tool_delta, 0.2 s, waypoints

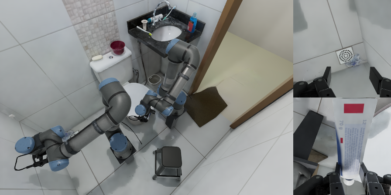R 24 1087 590, 24 85 46, -91 4 41, 32. L -634 952 212, -18 97 13, -91 -12 -39, 64. Camera 1570, -1 83 56, 100 1 0

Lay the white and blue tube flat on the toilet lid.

R466565505503504503468 L500500500500500500499
